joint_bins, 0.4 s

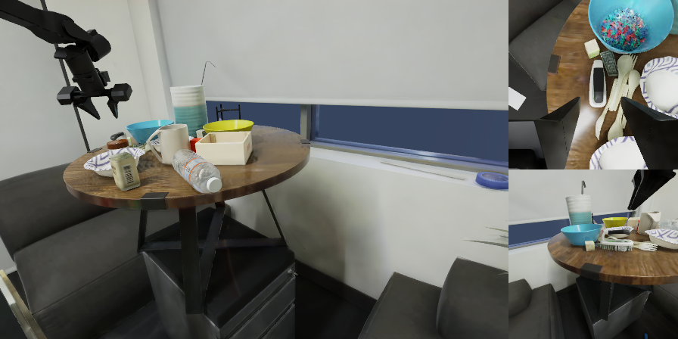R joints 23 114 100 -51 -9 -17, 431 209 131, 32 30 -90, 67 -74 0, 49. Camera 76 -619 230, 74 56 -36, 59 -81 -5

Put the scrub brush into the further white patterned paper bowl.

130 139 123 144 129 130 147
